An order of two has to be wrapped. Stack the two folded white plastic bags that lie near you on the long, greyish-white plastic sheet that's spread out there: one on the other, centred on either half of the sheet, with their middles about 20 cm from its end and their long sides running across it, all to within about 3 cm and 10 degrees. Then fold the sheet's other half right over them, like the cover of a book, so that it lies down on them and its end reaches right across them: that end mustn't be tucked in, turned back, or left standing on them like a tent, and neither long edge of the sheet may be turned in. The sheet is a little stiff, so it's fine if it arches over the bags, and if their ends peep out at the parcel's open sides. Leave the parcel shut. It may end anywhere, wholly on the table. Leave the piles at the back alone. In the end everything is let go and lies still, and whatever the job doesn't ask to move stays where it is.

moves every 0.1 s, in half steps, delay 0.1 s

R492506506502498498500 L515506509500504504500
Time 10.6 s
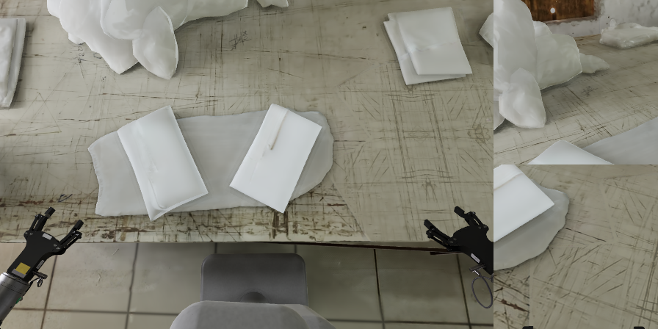C571 R607677277470557577593500536071e593671161 L394675277537526589592502461071e421677158

R485512513502494496500 L527512518502508508500
R463524526506488494492e504488494 L561522542505520518493
R448532537509484489492e508488496 L586532559508528526493e457484511
R436544538507480488488 L606536568510532529490e443484519
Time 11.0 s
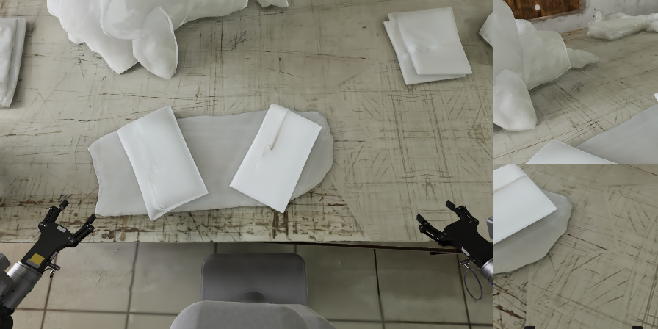C571 R603680281469555577591494541067e594671161 L402679283542528587588512454067e418678160

R434546544507478488492 L612548567506534532493
R431544546509478489489 L616544571508536532491
R431542546509478487493 L615540573510536531494
R431542546509478487490 L614540571510536531491
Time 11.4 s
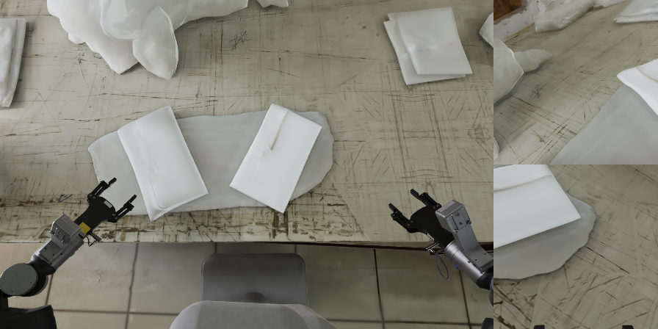C571 R589691291463554576582481554052e597672165 L426690300554536576567537435055e404676171

R431540548509478487493 L612540571508536532493
R433542546509480487489 L612540571508536532491
R435542546509478487492 L610540572510534531494
R435544546509478489489 L608542572510534531491
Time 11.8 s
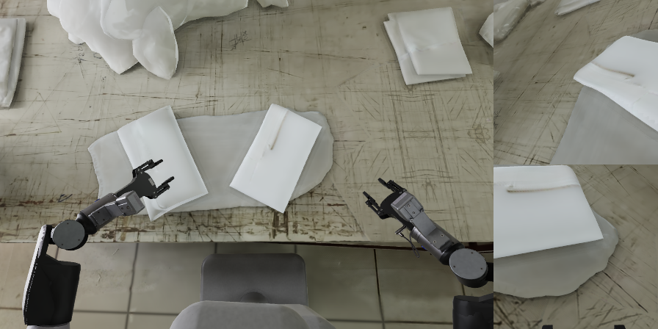C571 R575699301457552573570469564040e603672173 L448699315562545564539554425044e392677193

R435542548509478487493 L609540574510534533493
R433542546509478487489 L607536578510534533491
R435540548511478487492 L609532578510534531494
R437542548511480487489 L611530580510534529491
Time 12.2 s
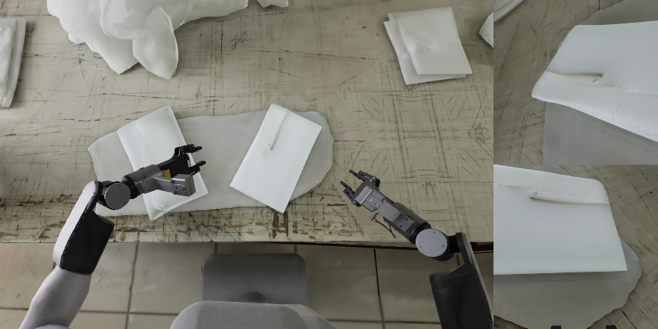C571 R562709311451551570557458571028e609674185 L469710329563558552505564423034e394680221

R437542550509480485493 L615530577510534529493
R439538548509480487490 L609528576510530527491
R443532547511480487493 L604528570510530525494
R460522534508486492494 L575520550507522520495
